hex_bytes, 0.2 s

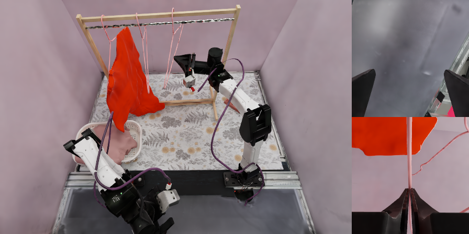R -9 568 655, -99 1 16, -3 -99 -12, 3. L -72 773 12, 58 82 -3, 43 -34 -84, 93. Camera 961, -1 86 51, 100 2 0

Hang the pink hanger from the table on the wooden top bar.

7FD8007F7800800800FFF800800800800800800000
